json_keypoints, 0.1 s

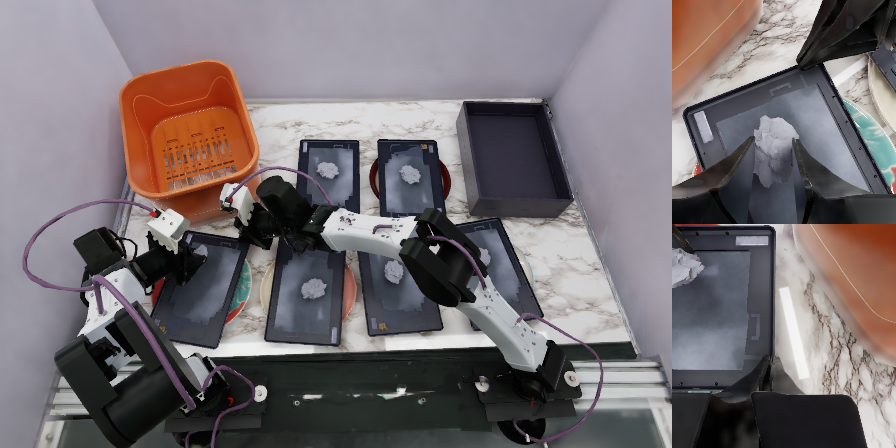R 327 267 48, 19 87 -46, 98 -21 0, 2. L 272 348 84, 70 -55 -45, -59 -81 6, 29. Camera -102 76 851, 49 -2 -87, -4 -100 0
{"right": {"points": [304.4, 163.1, 103.0, 316.1, 269.6, 47.7, 337.9, 264.9, 47.8]}, "left": {"points": [187.7, 413.9, 138.0, 258.0, 328.7, 85.2, 286.4, 367.9, 82.2]}}

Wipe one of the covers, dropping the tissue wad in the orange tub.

{"right": {"points": [306.3, 162.0, 103.9, 319.0, 268.3, 48.7, 338.5, 264.1, 48.7]}, "left": {"points": [214.9, 445.5, 121.3, 287.1, 359.9, 72.8, 314.7, 393.9, 73.8]}}
